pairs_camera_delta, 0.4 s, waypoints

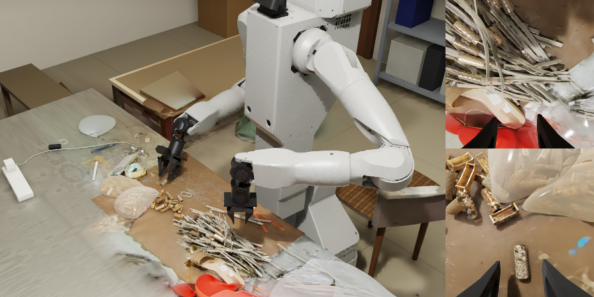R -230 107 2101, -36 93 -7, -85 -29 45, 39. L 55 232 1701, 0 83 56, 100 0 -1, 36. Camera 1312, 0 -83 -56

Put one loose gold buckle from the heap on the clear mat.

R: position x=-4 y=+21 z=+8 rotation rx=-0.5 ry=-0.4 rz=+0.6 grip=-1 | L: position x=+0 y=+0 z=+0 grip=+1
